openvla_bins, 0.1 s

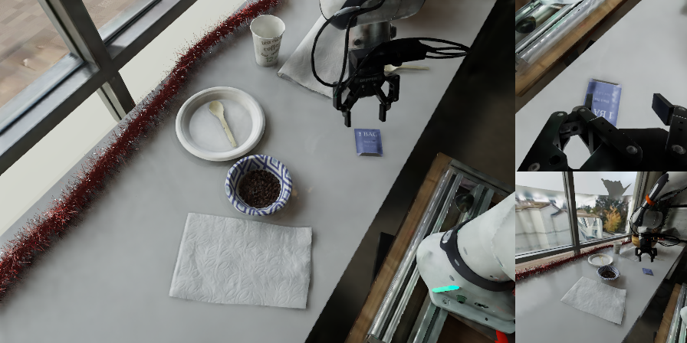R 248 -113 790, 12 88 46, -99 16 -5, 78. Camera 735, 0 -44 -90

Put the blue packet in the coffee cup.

131 128 132 125 130 133 226
